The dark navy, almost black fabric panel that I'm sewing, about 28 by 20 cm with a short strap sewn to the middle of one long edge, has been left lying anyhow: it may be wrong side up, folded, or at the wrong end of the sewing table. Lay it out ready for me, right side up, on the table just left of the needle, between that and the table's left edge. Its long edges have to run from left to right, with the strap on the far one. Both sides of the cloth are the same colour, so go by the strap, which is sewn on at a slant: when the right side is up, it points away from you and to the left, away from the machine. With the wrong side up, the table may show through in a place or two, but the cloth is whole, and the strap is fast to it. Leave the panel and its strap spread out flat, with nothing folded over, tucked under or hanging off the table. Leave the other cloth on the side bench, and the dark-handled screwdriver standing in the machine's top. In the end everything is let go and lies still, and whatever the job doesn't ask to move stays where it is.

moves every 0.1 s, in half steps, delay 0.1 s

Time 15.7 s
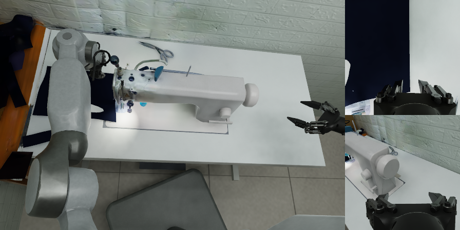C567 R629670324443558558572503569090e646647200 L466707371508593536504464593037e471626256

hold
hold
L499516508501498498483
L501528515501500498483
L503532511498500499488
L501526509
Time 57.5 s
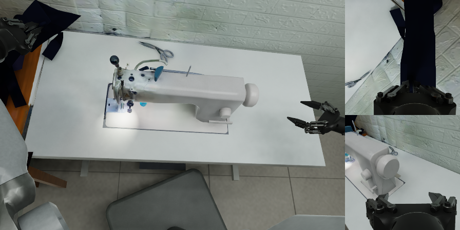C567 R629670324443558558572503569090e646647200 L431651370527552581435448555009e458637235

L531540445503514490492
L516526465501508496492
L512514462499506497492
L522508444499508497492e518528472
L522516432497508497492e520534464
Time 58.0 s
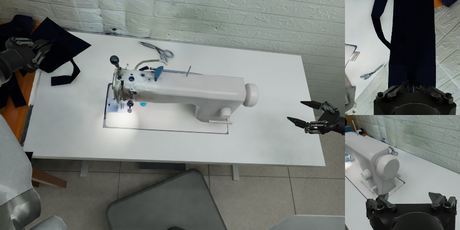C567 R629670324443558558572503569090e646647200 L437658358537550578438451561009e461643229

L515508461
L514506458496504501492
L517506440493506502492
L519504428492506504492
L513500454497504503492
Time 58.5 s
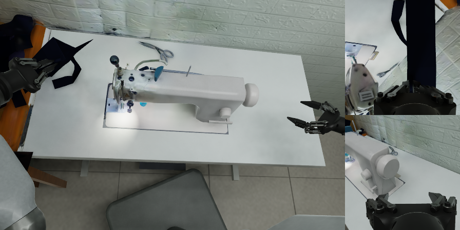C567 R629670324443558558572503569090e646647200 L443660343541554573442454567009e463649219

L510506455496506507492
L515516440491510510492
L515520433491510510492
L517530440492514512492
L516542444491516516492e474496450
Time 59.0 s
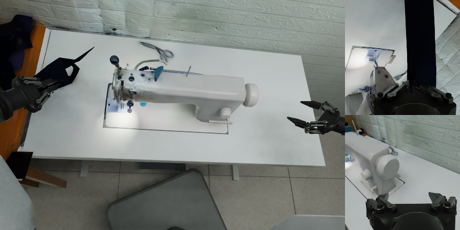C567 R629670324443558558572503569090e646647200 L446665330542562566451454574009e462651210

L514544452491516516492e470490450
L516552457491516516492
L523560463492516518492
L521558467493514516492
L528554473492512518492e482492458
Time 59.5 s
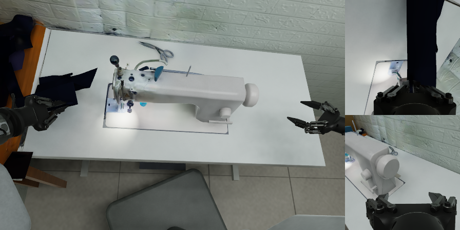C567 R629670324443558558572503569090e646647200 L451678320541572556469454583009e458650201

L531556476493510521492e479490453
L530550478494508517492
L540548481493502516492
L545548485491498520492
L543532491494500513492e489492475
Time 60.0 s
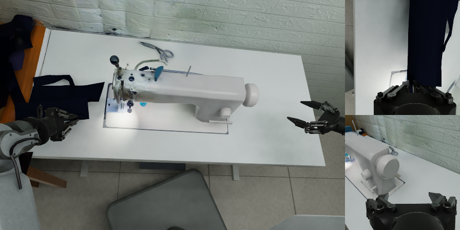C567 R629670324443558558572503569090e646647200 L458691315528582549480455587009e457650193

L542532493493500508492e481488481
L535544490489498513492
L549552491489502509492
L544554489488504504492
L529554488487506502492e486490512
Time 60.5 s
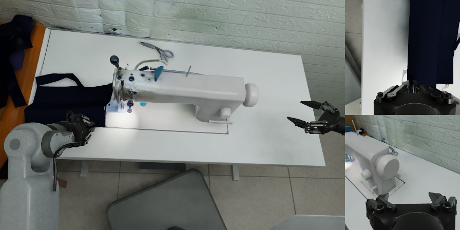C567 R629670324443558558572503569090e646647200 L468702313522588542484461591009e457650192

L521550488487506502492e476484515
L502532492491504503492
L504526493494504504492
L504526493496504507492
L511524493494504506492e484488505
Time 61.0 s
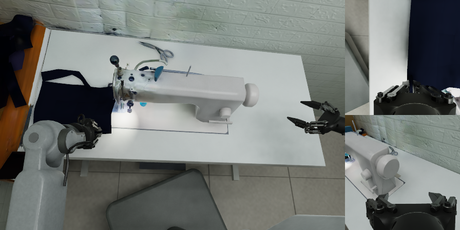C567 R629670324443558558572503569090e646647200 L470712311520592534490467594009e455648194

L508520494496504511492e480484504
L500516494499502515492
L507514492500502513492
L504510493499502510492
L504508493500502513492e489492501
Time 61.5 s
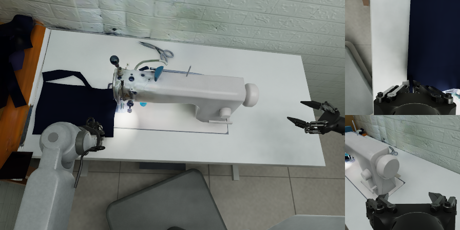C567 R629670324443558558572503569090e646647200 L471716309511594532495468595009e453647194

L504510495500500519492e487490500
L504510493500502519492
L507504498501502509492
hold
hold
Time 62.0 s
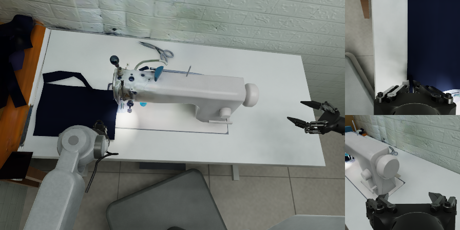C567 R629670324443558558572503569090e646647200 L472717309501594533499467594009e452646194

hold
hold
L501500498500500500514
L501500498500500500511
L500500500499500502508
hold
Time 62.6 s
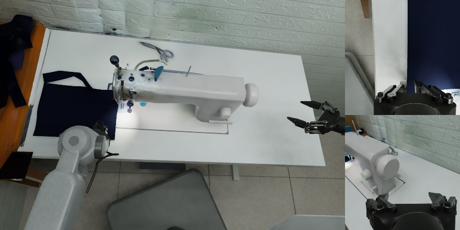C567 R629670324443558558572503569090e646647200 L472717308501594533499467594018e452646194

hold
hold
hold
L496474505504500501515
L493452508508498502515
L479450533514498502517
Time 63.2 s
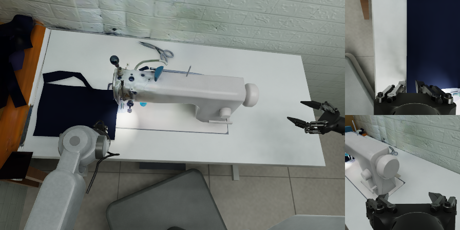C567 R629670324443558558572503569090e646647200 L471713309500594535499465594030e451646194

L470462553520498504509
L465472556520496504505
L465488556516496501507
L463498562516496501506
L458504564515496501500
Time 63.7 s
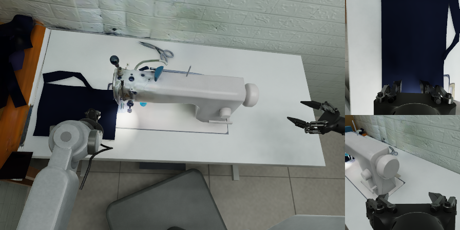C567 R629670324443558558572503569090e646647200 L464707324497587550498450587043e451645196

L473504537508496501500
L471504539510496501506
L469504555515496501506
L459506562515496501500
L471504539510498501500
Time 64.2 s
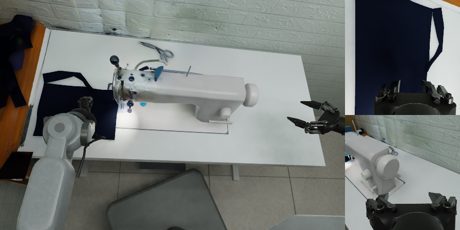C567 R629670324443558558572503569090e646647200 L457708337495580560496440580049e453647202

L471504537510496501506
L468504553515496501506
L464504560515496501500e522510535
L471506537508496501500e517508525
L477506530507496498506
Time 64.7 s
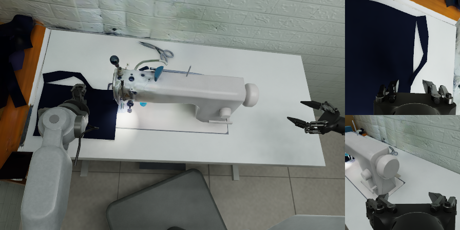C567 R629670324443558558572503569090e646647200 L450709349493573568494432573055e456648208

L477502532508498501506
L477502530508498501500
L482502524
L486504517504498499500
L488500517
